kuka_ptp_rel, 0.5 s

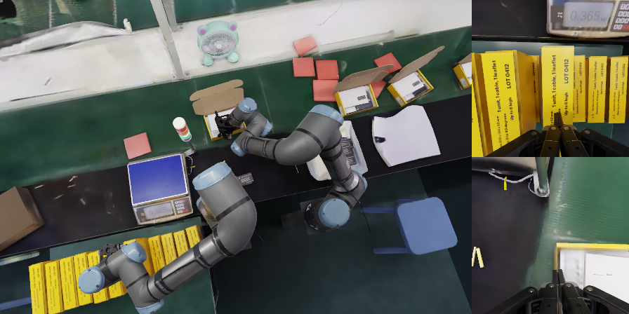R joints -51 -131 -105 -18 115 -57, 527 177 56, -8 49 -87, 99 15 0, 4. L joints 22 -83 -117 -70 90 109, -29 657 282, 0 0 -100, 4 -100 0, 0. Camera 30 210 1485, 24 -6 -97, -21 -98 1

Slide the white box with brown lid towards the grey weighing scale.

R: PTP_REL {A1 1.24, A2 -1.94, A3 4.69, A4 -3.10, A5 0.01, A6 -0.41}
R: GRIP(0.0)
